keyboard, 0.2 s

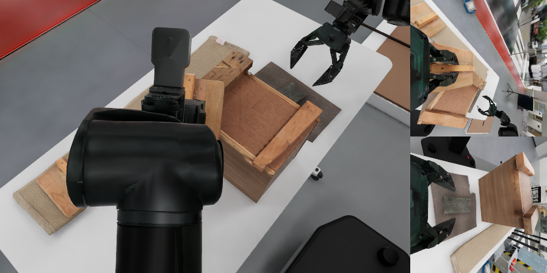R 273 706 623, -55 72 -43, -62 0 79, 83. L -40 495 378, 7 69 72, 99 2 -11, 19. Camera 780, 0 85 52, 100 0 0

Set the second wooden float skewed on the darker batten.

L> d12 w24 e1 x19
